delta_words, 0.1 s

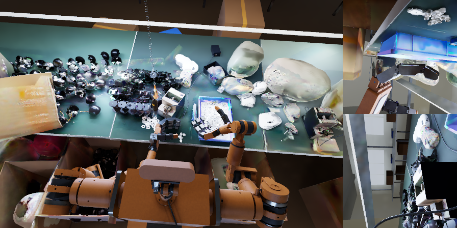R 272 1041 646, -29 -44 85, 86 -51 3, 114, tips -129 -30 147, -226 -162 110, -204 -195 105, -175 -220 94. L 57 1143 535, 94 -15 -30, 30 77 56, 111, tips -132 43 140, -203 167 113, -179 197 109, -150 222 99. Camera 1269, 2 86 52, 100 -2 0

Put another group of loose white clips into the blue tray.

R right 10 down 1 away 4 cw 3 close 1t500500500i500500500m501500500r500500500 L close 1t500500500i500500500m500500500r500500500
